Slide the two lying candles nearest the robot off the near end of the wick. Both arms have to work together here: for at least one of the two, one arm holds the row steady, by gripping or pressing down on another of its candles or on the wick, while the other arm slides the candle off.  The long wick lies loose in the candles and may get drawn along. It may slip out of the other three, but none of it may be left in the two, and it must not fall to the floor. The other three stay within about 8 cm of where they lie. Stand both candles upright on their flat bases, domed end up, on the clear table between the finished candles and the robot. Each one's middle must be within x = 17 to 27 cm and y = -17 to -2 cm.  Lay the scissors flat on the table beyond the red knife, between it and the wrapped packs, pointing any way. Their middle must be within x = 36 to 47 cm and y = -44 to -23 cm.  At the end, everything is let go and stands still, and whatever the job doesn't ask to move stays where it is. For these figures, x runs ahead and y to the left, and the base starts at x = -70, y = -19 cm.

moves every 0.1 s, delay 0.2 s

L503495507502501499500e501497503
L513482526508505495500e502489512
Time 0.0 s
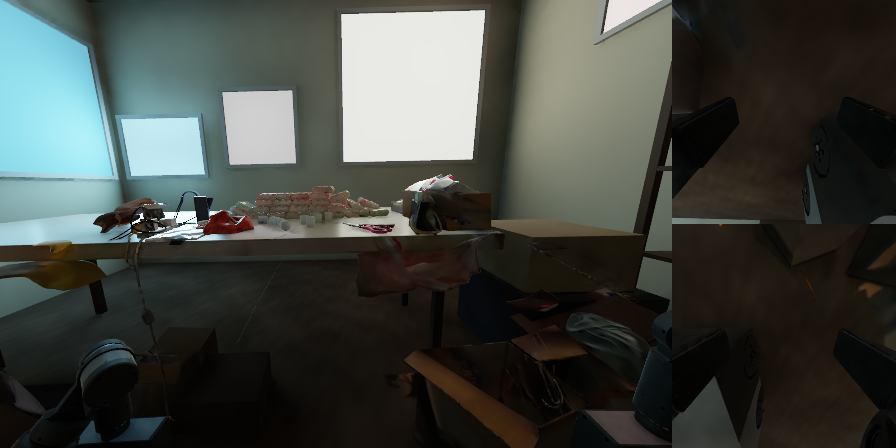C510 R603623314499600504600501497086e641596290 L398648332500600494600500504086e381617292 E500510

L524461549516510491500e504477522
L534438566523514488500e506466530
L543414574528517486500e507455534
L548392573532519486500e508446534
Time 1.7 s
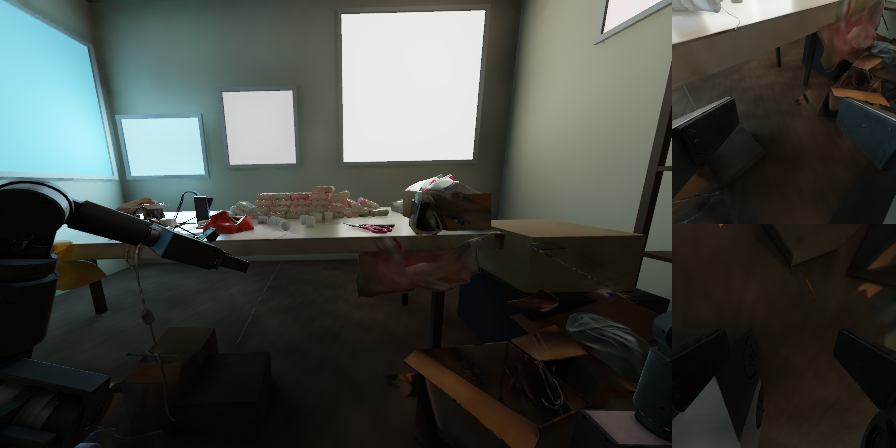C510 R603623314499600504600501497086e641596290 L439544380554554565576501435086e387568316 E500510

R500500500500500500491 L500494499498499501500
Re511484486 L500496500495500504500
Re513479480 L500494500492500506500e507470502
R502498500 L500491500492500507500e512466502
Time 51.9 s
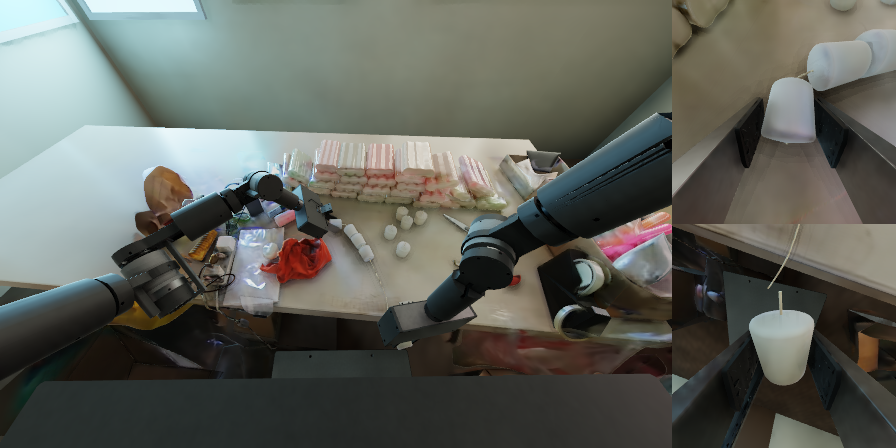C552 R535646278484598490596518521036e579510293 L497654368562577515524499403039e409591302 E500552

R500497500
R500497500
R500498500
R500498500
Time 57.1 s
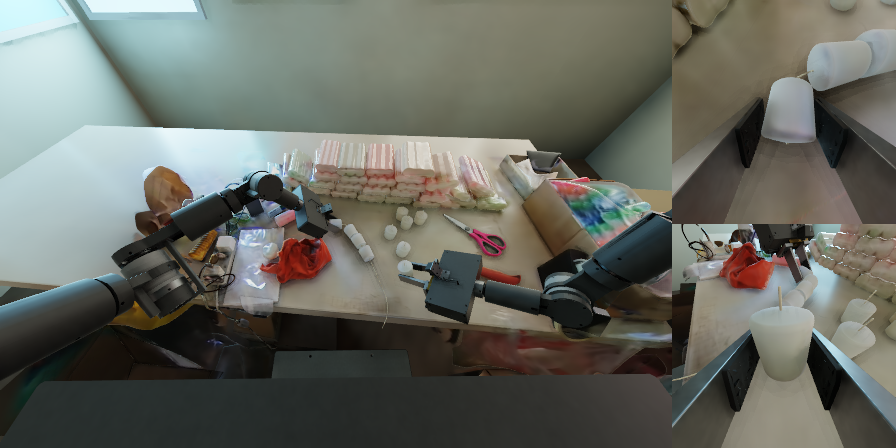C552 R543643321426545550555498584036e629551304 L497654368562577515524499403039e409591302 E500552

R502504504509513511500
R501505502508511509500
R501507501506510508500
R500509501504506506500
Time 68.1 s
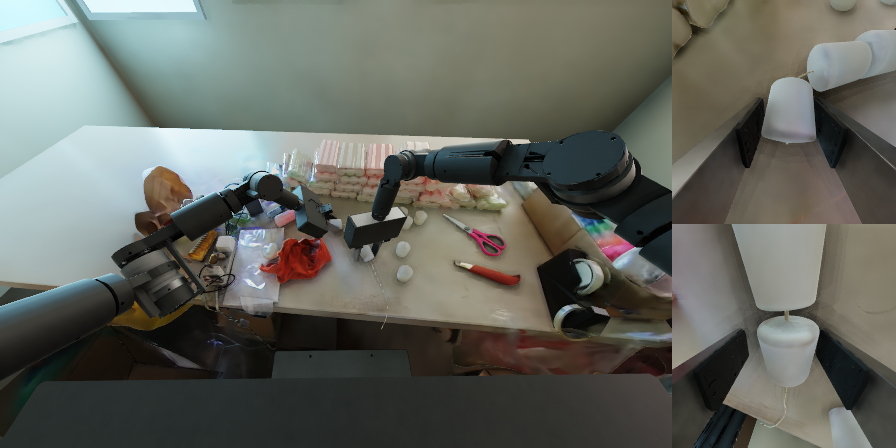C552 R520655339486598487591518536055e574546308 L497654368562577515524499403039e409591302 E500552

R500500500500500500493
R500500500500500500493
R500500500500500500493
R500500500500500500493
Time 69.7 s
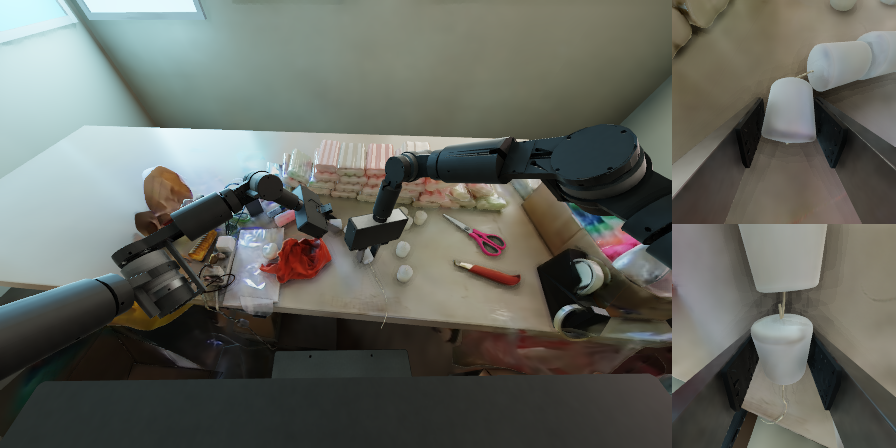C552 R520654336486598487591518537036e575544308 L497654368562577515524499403039e409591302 E500552

R506499488500505500500
R506499489500505500500
R506498489500505500500
R505498488500505500500
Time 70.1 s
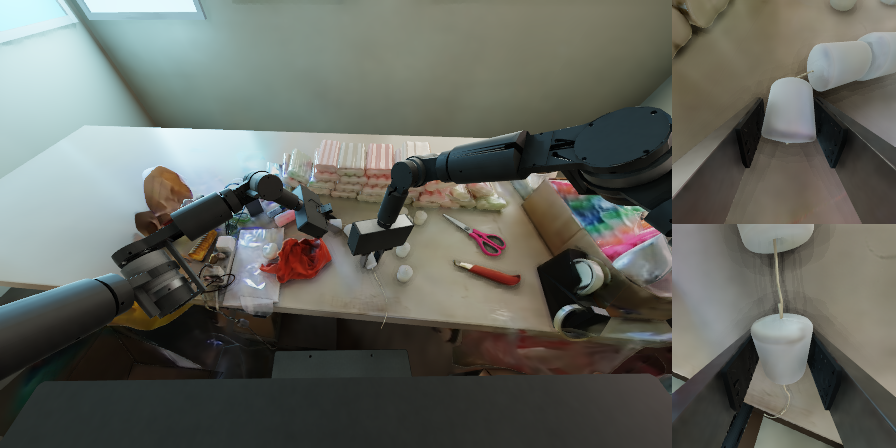C552 R522654332485598488593518531036e579539308 L497654368562577515524499403039e409591302 E500552

R505499488500504500500
R504499487
R503499487
R503499487500501500500
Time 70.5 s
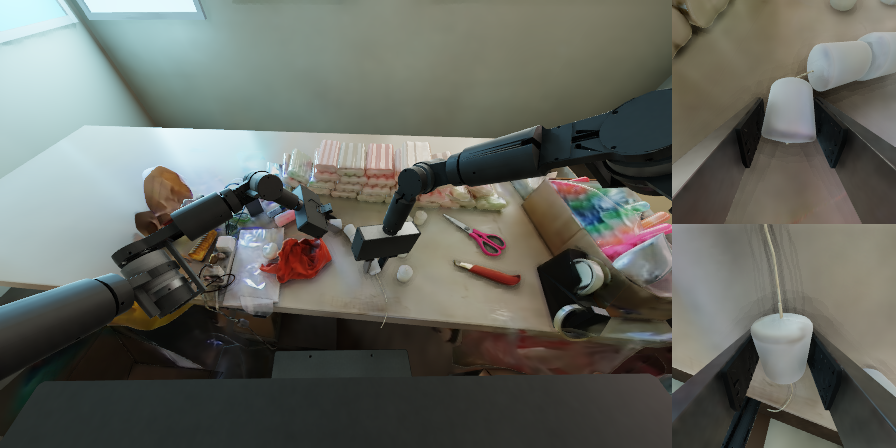C552 R524653327485598488595518525036e581535307 L497654368562577515524499403039e409591302 E500552

R503499487
R503499487500501500500
R503499487
R503499487501501500500
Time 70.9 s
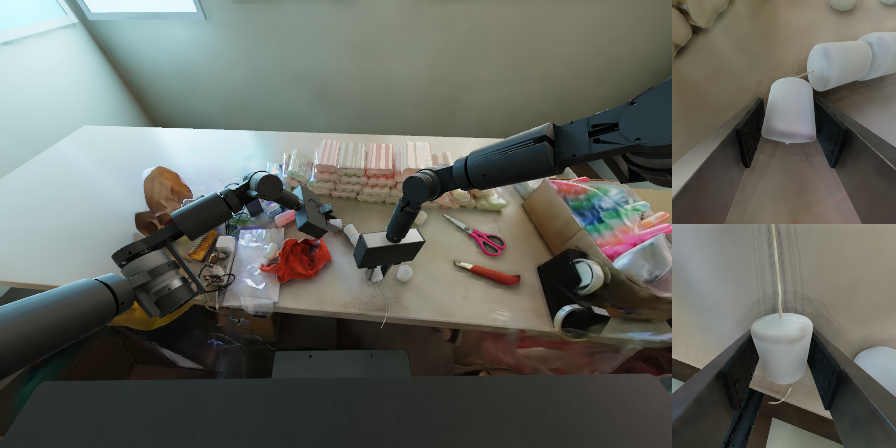C552 R526653321484598488595518524036e582532306 L497654368562577515524499403039e409591302 E500552

R503499487
R503499487500501500500e504496499
R502499487e504497499
R502499487500501500500
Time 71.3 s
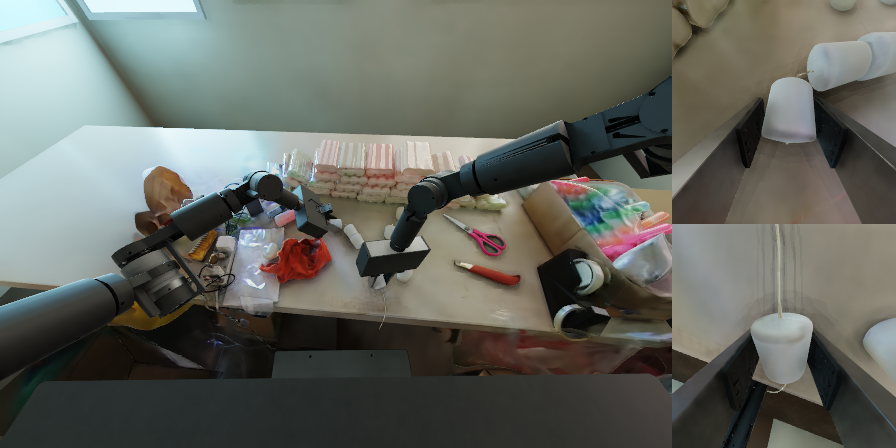C552 R527653316485598489596518522036e583528305 L497654368562577515524499403039e409591302 E500552

R503499487
R503499487
R503499487
R503499487
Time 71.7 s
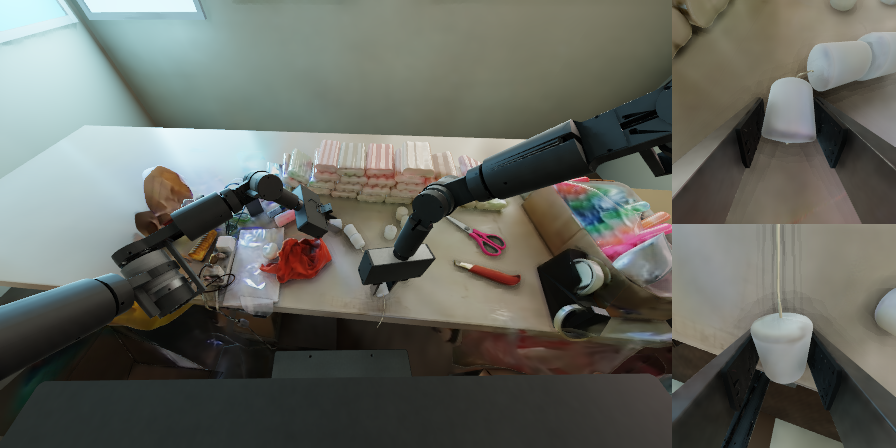C552 R528652310484598489596518521036e584526304 L497654368562577515524499403039e409591302 E500552

R503499487
R503499487
R503499487
R503500487
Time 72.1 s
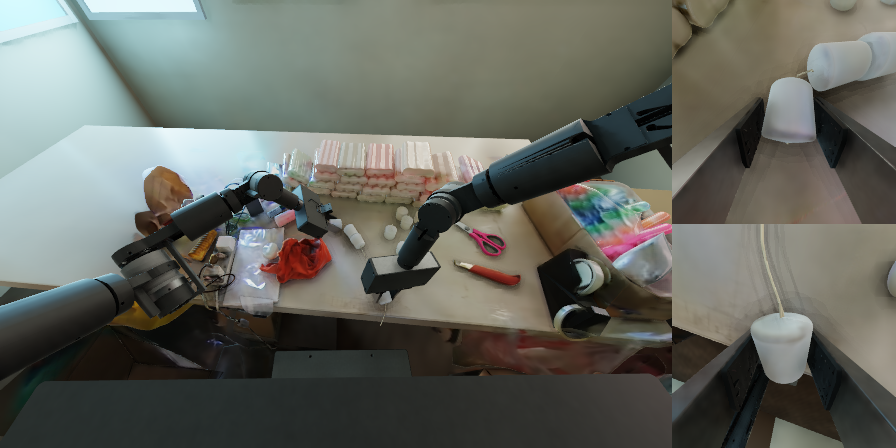C552 R529652305484598489596518521036e584524303 L497654368562577515524499403039e409591302 E500552

R502500486
R502499486
R503499487
R503499487
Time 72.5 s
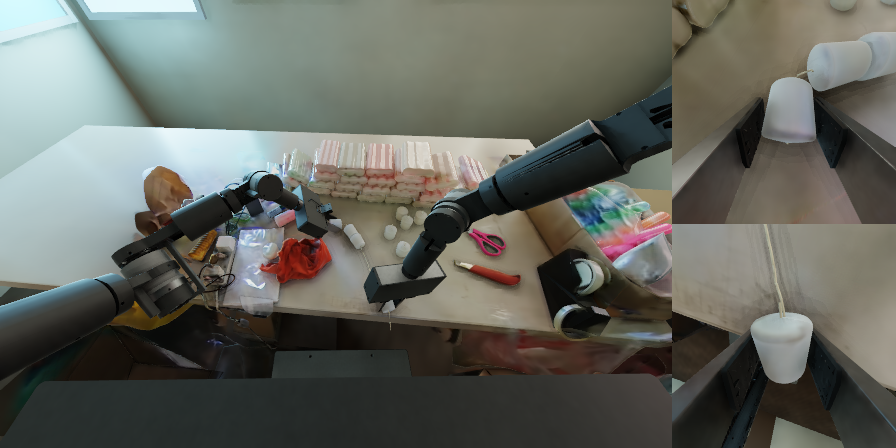C552 R530652299484598490596518521036e583521302 L497654368562577515524499403039e409591302 E500552

R503499487
R503499486
R503499486
R502499487
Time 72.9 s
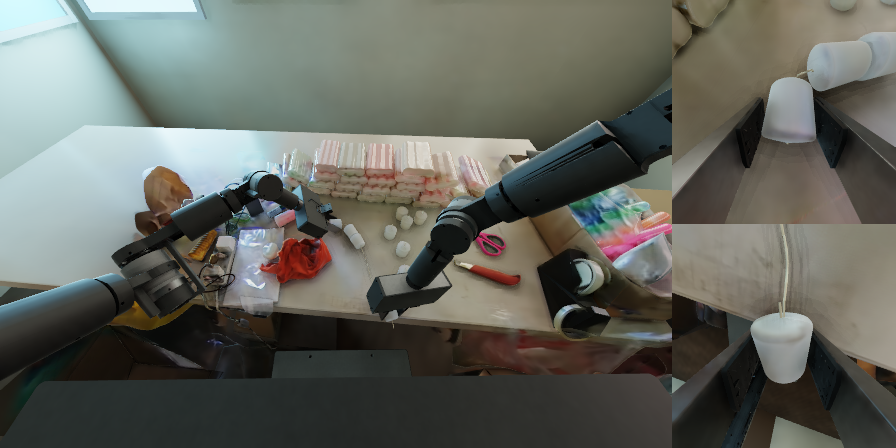C552 R532652294484598490596518521036e582519300 L497654368562577515524499403039e409591302 E500552

R502499487
R503499486
R503500486
R503500487
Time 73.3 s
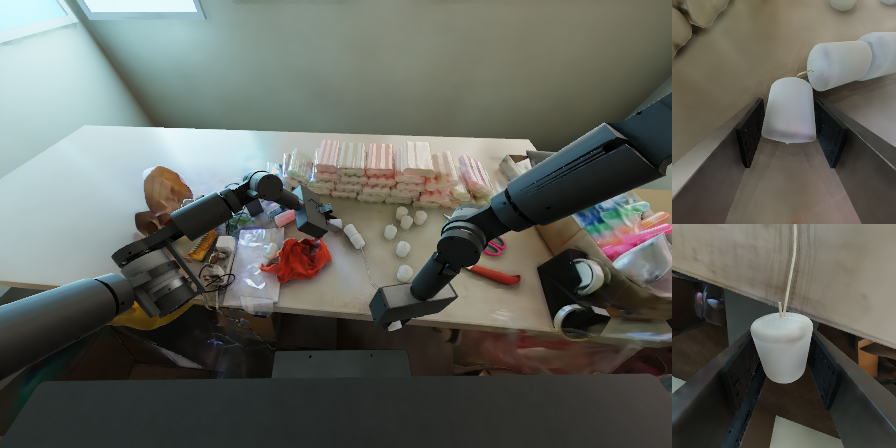C552 R533651288484598490596518521036e580517298 L497654368562577515524499403038e409591302 E500552

R503499488
R502499492
R501499493
R501499492
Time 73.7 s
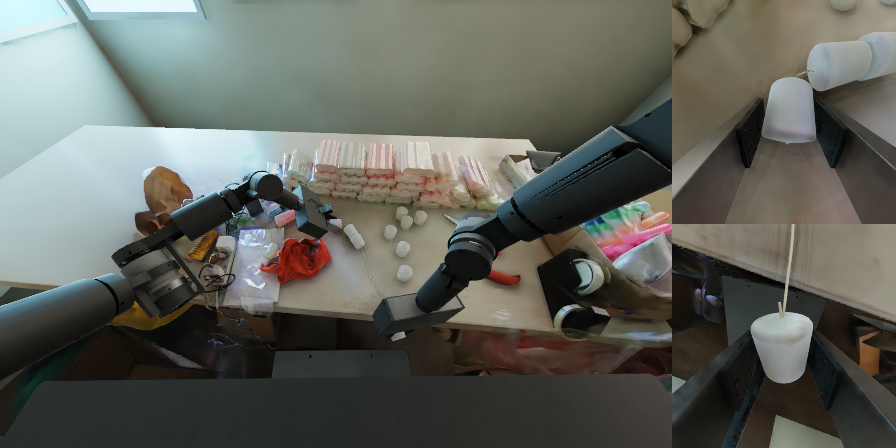C552 R534651283484598490596518521036e579515297 L497654368562577515524499403038e409591302 E500552

R502499492
R502496493
R501493494
R500489496
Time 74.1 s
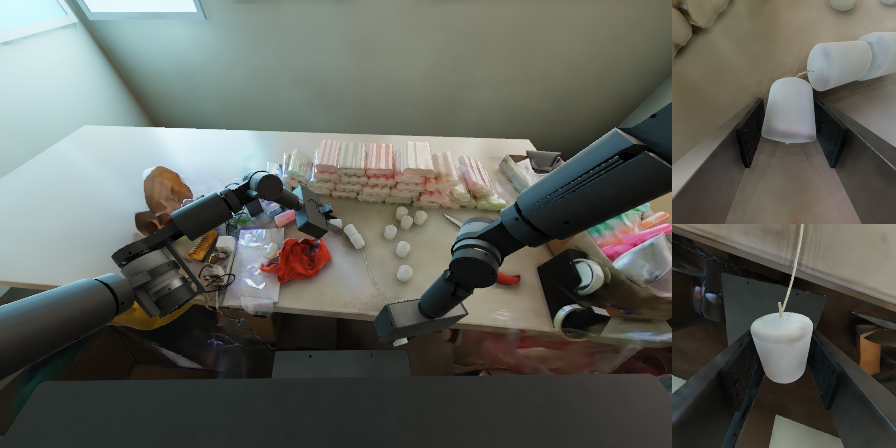C552 R535651280484598490596518521036e578514295 L497654368562577515524499403038e409591302 E500552

R500487498
R501488500
R500489500
R500492500
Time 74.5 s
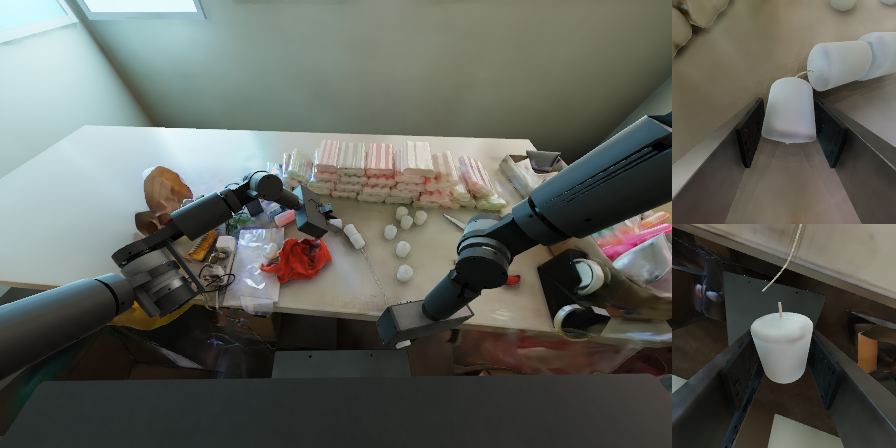C552 R535646279485598490596517522036e579511293 L497654368562577515524499403038e409591302 E500552

R500496500e506500502
Re505502503
hold
hold
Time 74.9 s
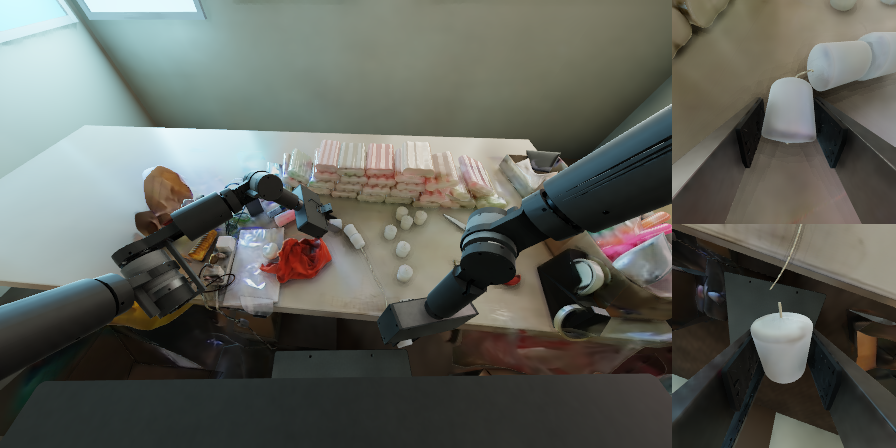C552 R535644278485598490596517521036e581509292 L497654368562577515524499403038e409591302 E500552

hold
hold
hold
hold
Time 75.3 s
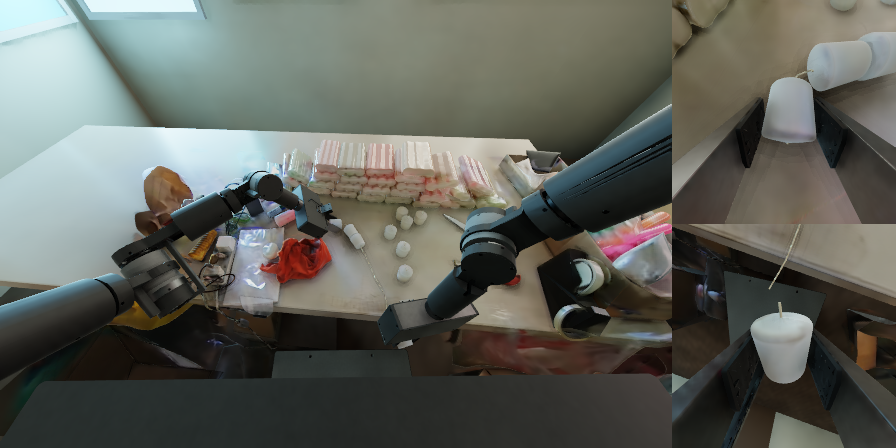C552 R535644278485598489596517521036e581509293 L497654368562577515524499403038e409591302 E500552

hold
hold
hold
hold
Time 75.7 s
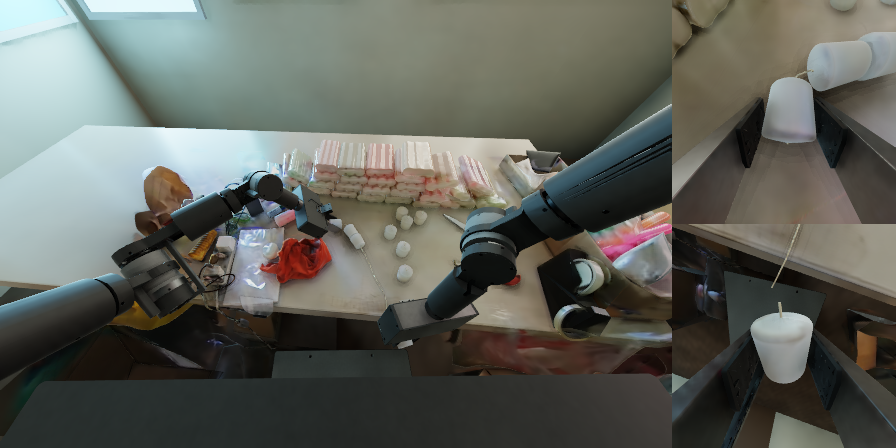C552 R535644278485598489596517521036e581509293 L497654368562577515524499403038e409591302 E500552

hold
hold
hold
hold
hold
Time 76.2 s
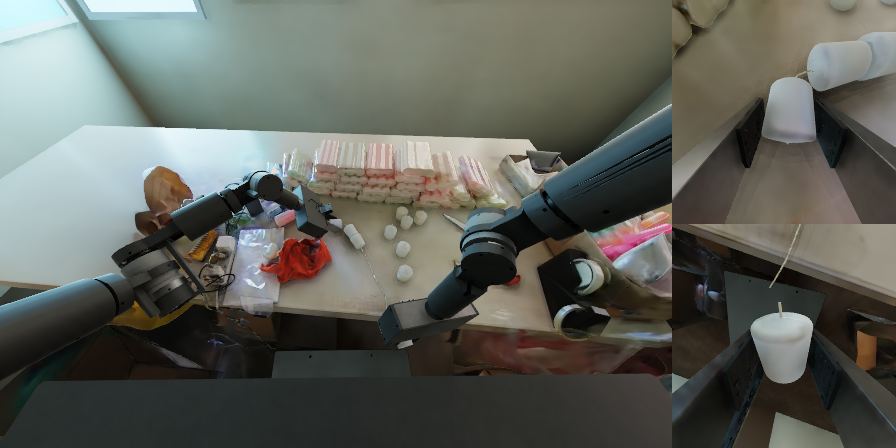C552 R535644278485598489596517521036e581509293 L497654368562577515524499403038e409591302 E500552

hold
hold
hold
hold
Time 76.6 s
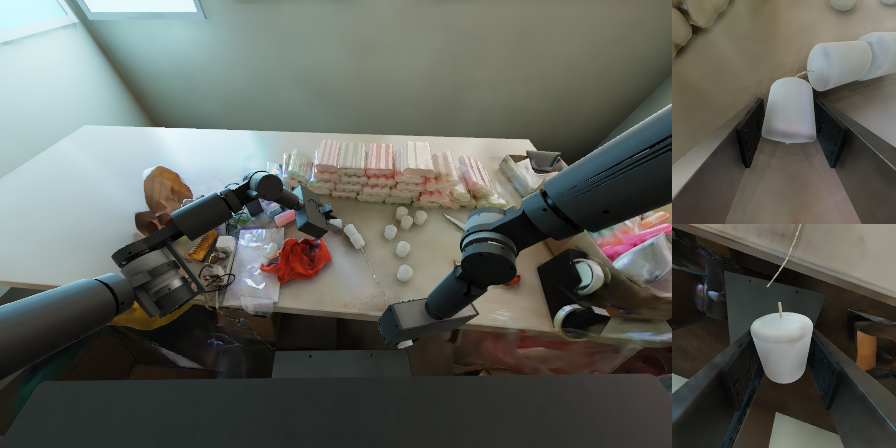C552 R535644278485598489596517521036e581509293 L497654368562577515524499403038e409591302 E500552

hold
hold
hold
hold
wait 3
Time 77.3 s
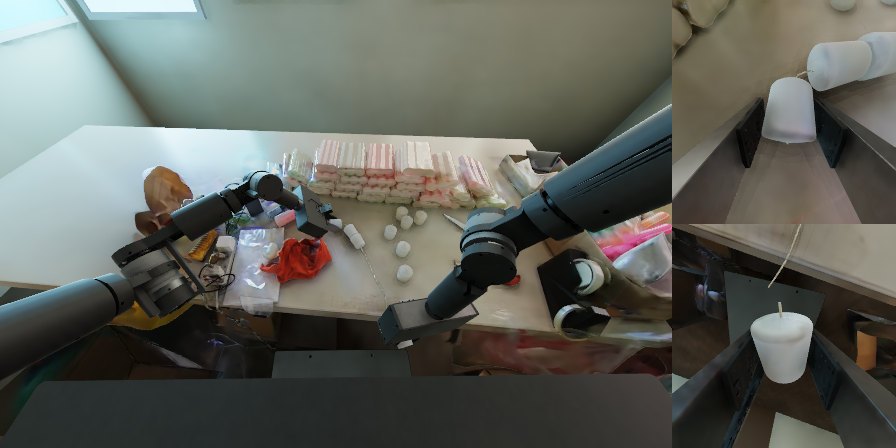C552 R535644278485598489596517521036e581509293 L497654368562577515524499403038e409591302 E500552

hold
hold
hold
hold
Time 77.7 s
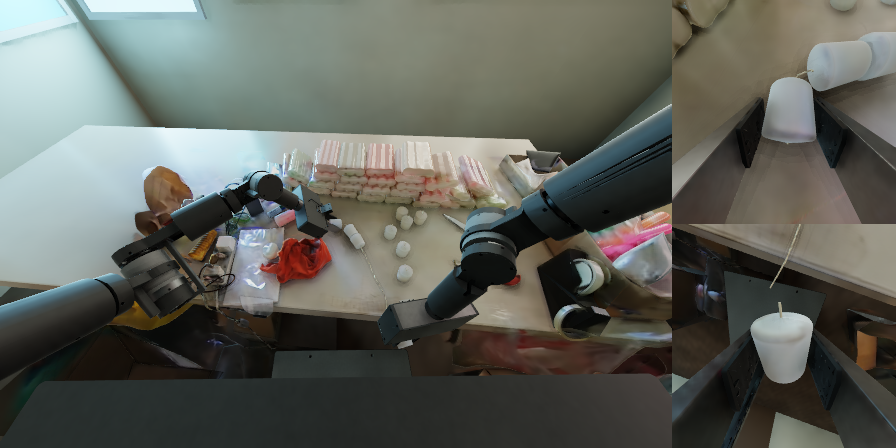C552 R535644278485598489596517521036e581509293 L497654368562577515524499403038e409591302 E500552

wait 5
R501500501
R502499502501498501500
R504499505503493502500
R505499509505489503500
R507499510507486503500
R508499511507484504500
